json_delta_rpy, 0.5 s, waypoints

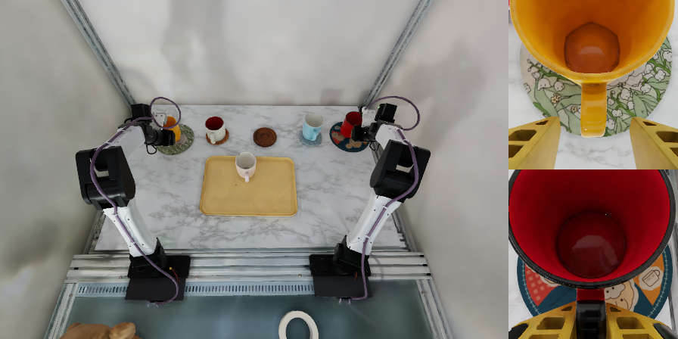R 520 -463 76, 61 -1 -79, -1 -100 1, 14. L 489 359 79, 53 -3 -85, -1 -100 3, 45. Camera -109 -6 852, 50 -1 -86, -1 -100 1

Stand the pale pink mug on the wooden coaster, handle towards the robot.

{"right": {"position": {"x": -21.0, "y": 9.2, "z": -35.5}, "rotation": {"roll": 3.7, "pitch": 5.4, "yaw": 0.5}, "grip": 0.00}, "left": {"position": {"x": -39.1, "y": -69.2, "z": 46.5}, "rotation": {"roll": -3.9, "pitch": -1.2, "yaw": -3.7}, "grip": 0.50}}
